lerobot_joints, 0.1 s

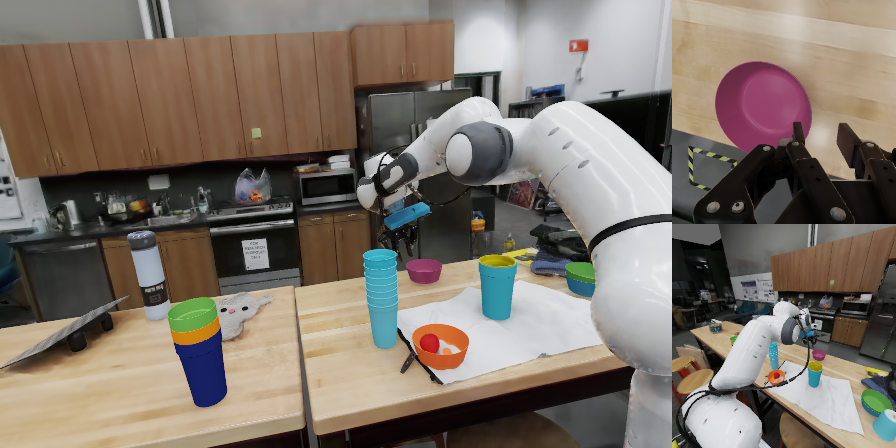R joints 1 46 2 -67 -18 113 8, 759 -19 98, 0 -25 -97, -3 97 -25, 36. Camera -215 454 491, 94 -24 -24, -27 -96 -9
{"j1.pos": 1.5, "j2.pos": 46.3, "j3.pos": 2.2, "j4.pos": -67.2, "j5.pos": -18.0, "j6.pos": 113.3, "j7.pos": 7.8, "grip.pos": 41}

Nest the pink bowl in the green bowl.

{"j1.pos": 1.9, "j2.pos": 50.2, "j3.pos": 1.8, "j4.pos": -61.3, "j5.pos": -17.5, "j6.pos": 110.9, "j7.pos": 9.1, "grip.pos": 40}
